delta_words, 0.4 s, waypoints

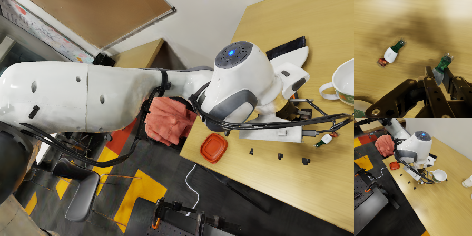R -66 566 317, 1 100 3, -90 0 44, 18. Camera 631, -54 59 60, 74 67 0

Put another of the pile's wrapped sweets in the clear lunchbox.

R left 125 up 40 away 119 tipnear 2 cw 13 tipleft 1 close 18
